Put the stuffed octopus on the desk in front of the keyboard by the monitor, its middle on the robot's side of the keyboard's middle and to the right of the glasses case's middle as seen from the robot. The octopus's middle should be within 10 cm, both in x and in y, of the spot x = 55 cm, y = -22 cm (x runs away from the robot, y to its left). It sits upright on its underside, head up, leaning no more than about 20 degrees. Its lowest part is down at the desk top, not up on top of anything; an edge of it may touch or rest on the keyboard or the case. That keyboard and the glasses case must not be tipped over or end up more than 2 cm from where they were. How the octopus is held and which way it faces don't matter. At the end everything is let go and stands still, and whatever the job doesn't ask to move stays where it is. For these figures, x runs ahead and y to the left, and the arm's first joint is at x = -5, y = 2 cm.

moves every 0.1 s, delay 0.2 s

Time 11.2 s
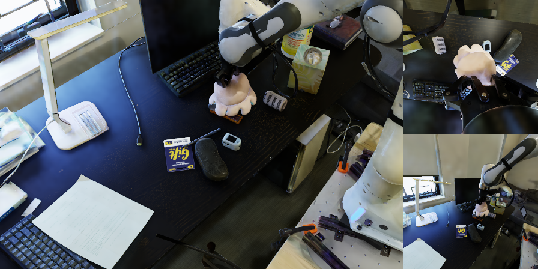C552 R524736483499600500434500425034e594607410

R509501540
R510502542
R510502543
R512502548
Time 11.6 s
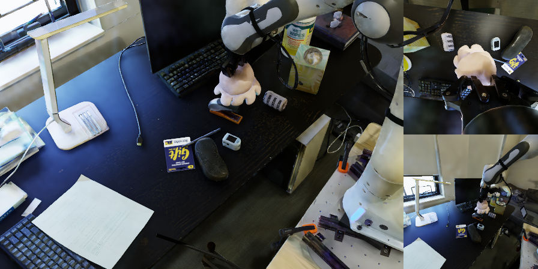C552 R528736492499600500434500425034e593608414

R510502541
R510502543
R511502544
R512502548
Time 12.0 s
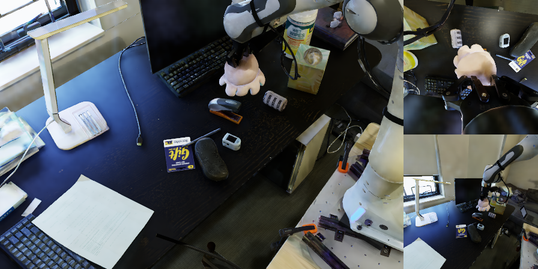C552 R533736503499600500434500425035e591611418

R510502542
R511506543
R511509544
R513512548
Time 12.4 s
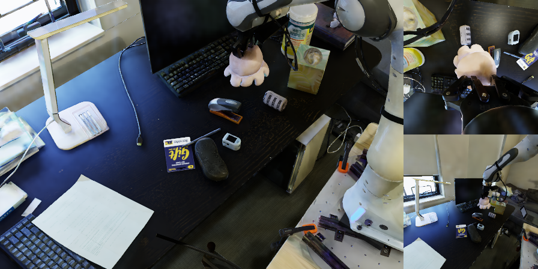C552 R538736516499600500434499425035e590614424

R510511541
R507521536
R505531531
R504539528
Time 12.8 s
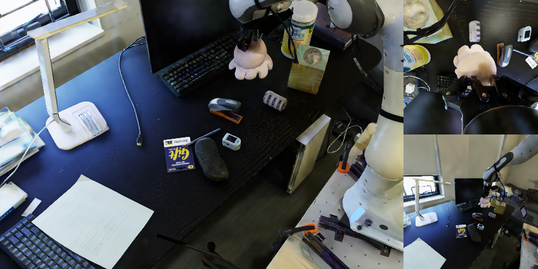C552 R542739525499600500434499425035e588618430

R501546524
R498550520
R495540516
R494537513
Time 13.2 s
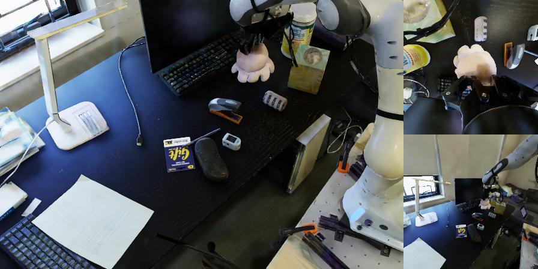C552 R544752529501600498434499425035e585624436

R493533512
R494527512
R495523512
R495517512
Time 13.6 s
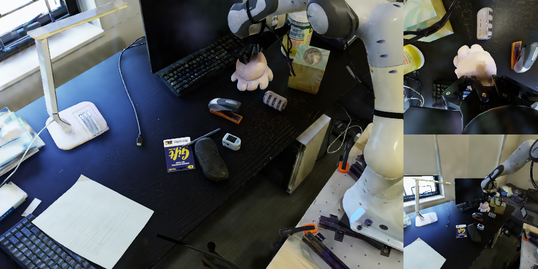C552 R544760529501600498434499425035e583629440

R495512511
R494507511502499501540
R494505510502499501540
R495504510503499501540
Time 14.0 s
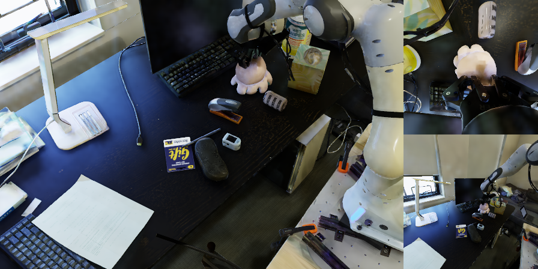C552 R544764530501600498434499425035e582631441

R495504509502500501540
R496504508502500501537
R496504507502500501528
R498504505501499500519
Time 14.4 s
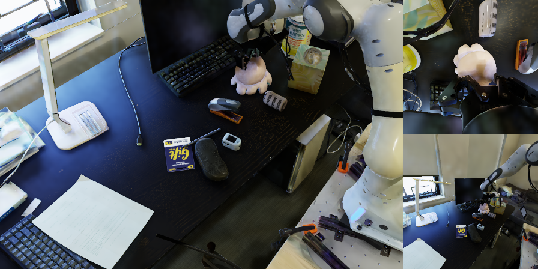C552 R543764531500600499434499425068e582632442

R499503503501499500511
R499501501
hold
hold
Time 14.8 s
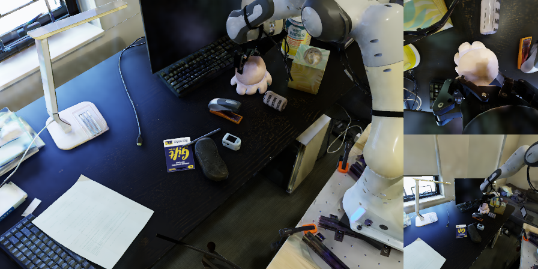C552 R543765532500600500434500424088e582633442

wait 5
R501490499
R501480499
R501464499
R502450498
R505444495
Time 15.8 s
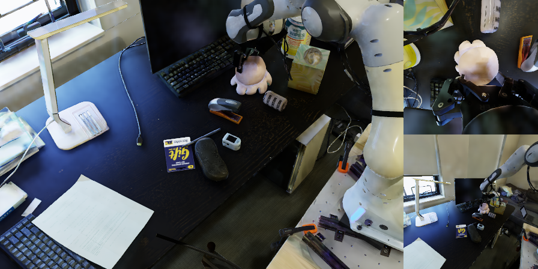C552 R542763533499600501435500424088e582631441

R507443493498500498500
R510460493498500497500
R511477492498501496500
R511492492498501496500
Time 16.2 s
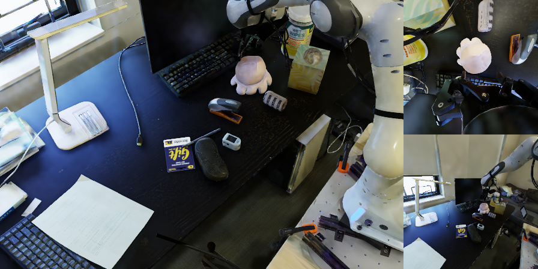C552 R540747534496600501435499424088e585626438

R511499493498501496500
R511500493498501496500
R511500493498501496500
R509499494499501496500
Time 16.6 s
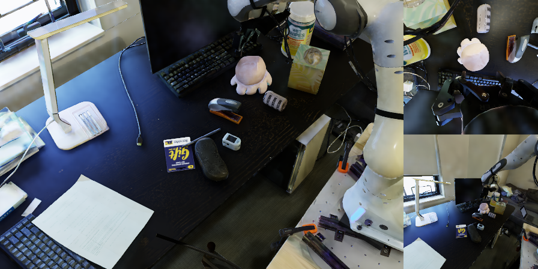C552 R541745534497600501435498424088e586624436

R505499496500501497500
R502498496
R500497497
R499497497
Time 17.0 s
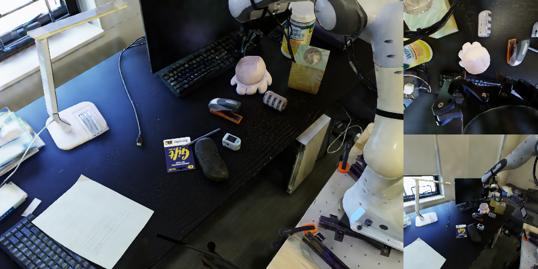C552 R543746533500600500435500424088e586624436

R500498499
hold
hold
hold
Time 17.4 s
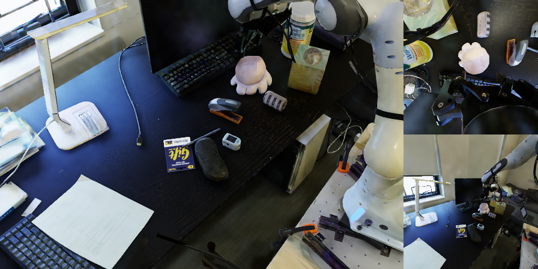C552 R543745532500600500434500425088e586623436

hold
hold
hold
hold
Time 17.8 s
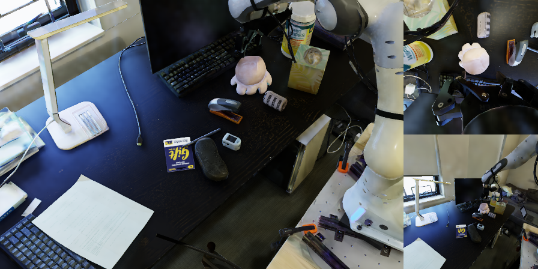C552 R543745532500600500434500425088e586623436

hold
hold
hold
hold
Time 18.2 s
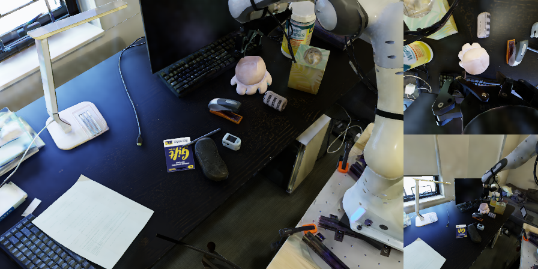C552 R543745532500600500434500425088e586623436

hold
hold
hold
hold
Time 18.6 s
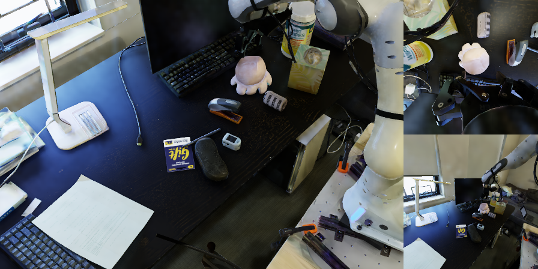C552 R543745532500600500434500425088e586623436

done
